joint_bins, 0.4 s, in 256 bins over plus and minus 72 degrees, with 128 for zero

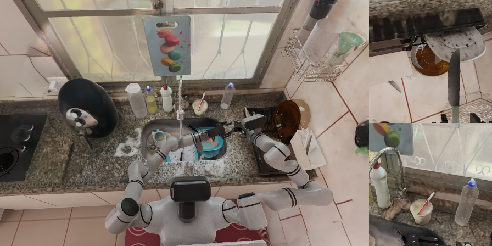R joints 16 47 -65 -123 -99 -74 207, 419 -280 283, 79 19 -59, 28 -96 7, 8. L joints -63 -120 106 56 52 28 99, 420 -255 230, 25 -97 4, 94 26 20, 40. Camera -108 20 1150, 53 -3 -85, -5 -100 0

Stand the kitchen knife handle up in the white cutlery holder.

101 139 157 125 137 127 115 0 131 135 137 134 118 126 128 158
